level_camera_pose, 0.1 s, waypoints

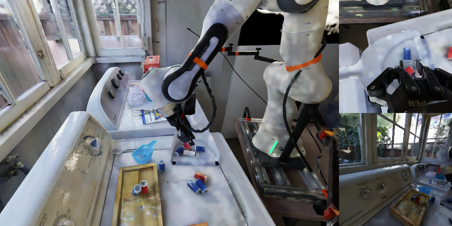R 98 496 553, 53 84 -10, -17 -1 -99, 39. Camera 558, 0 54 84, 100 0 0
R525624388553584490483499401039

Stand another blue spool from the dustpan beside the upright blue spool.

R526626388553585491483500401032
